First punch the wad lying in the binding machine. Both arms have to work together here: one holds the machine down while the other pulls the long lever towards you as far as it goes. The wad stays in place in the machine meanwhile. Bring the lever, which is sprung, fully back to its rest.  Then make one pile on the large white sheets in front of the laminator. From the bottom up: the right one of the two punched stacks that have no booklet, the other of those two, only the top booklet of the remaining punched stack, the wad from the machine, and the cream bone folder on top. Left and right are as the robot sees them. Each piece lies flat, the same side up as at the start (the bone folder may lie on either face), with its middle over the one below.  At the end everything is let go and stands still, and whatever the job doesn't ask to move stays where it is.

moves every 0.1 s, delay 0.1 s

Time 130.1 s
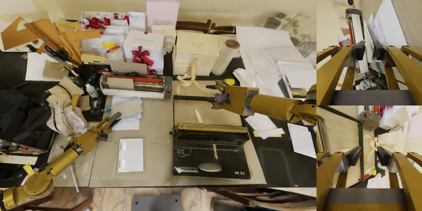C562 R559628334484576563504436577043e638573262 L453667321549540578480592465023e350613213

L502495506487500509505
L499492503494500505500
L497490498
L492499492
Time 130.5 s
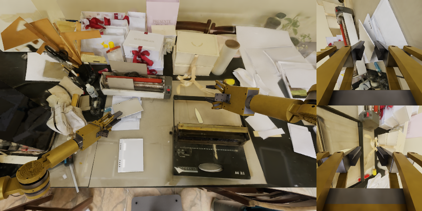C562 R559628334484576563504436577043e638573262 L453666321545554571472584453027e350601226

L492501490
L492501490
L492501490
L492501490
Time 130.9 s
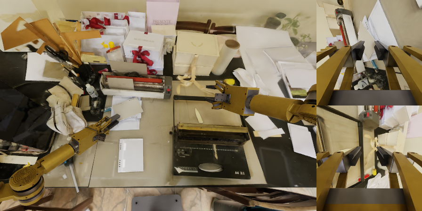C562 R559628334484576563504436577043e638573262 L451666317545555571472584453027e347600223

L492501490
L493494492
L495487495
L495477496497493496513
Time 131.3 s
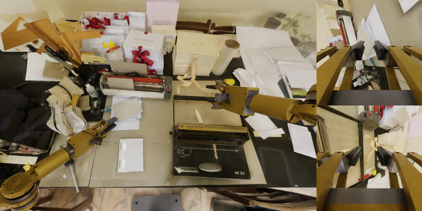C562 R559628334484576563504436577043e638573262 L449665313545555570472584453027e344600221

L494470495495487492513
L497468492494486490510
L497469492494486490500
L498471493494486490500
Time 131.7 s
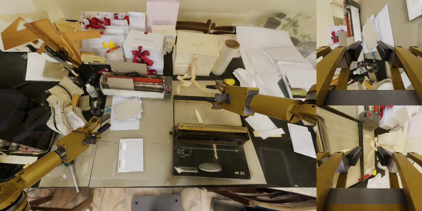C562 R559628334484576563504436577043e638573262 L444654311537556574490582443040e344599221

L499474493494486490500e518517504
L501477494495486491500e531543491
L503482492493486490500
L506494492494492492500
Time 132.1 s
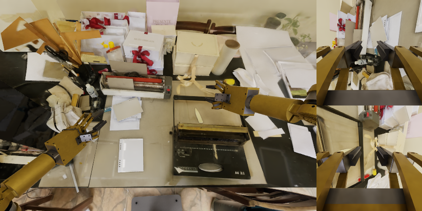C562 R559628334484576563504436577043e638573262 L441642310527556578513578439040e351607221

L508500494498498496500
L501502499
hold
hold
